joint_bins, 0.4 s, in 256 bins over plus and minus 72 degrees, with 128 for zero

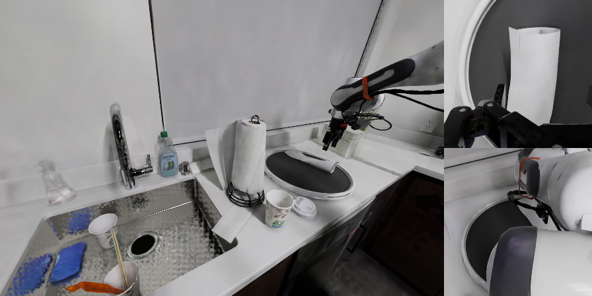R joints -34 28 12 -94 -5 124 -32, 630 -275 142, 2 0 -100, -19 98 0, 88. Camera 143 555 473, 83 -36 -42, -38 -92 5

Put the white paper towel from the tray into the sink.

127 128 129 128 127 128 129 255
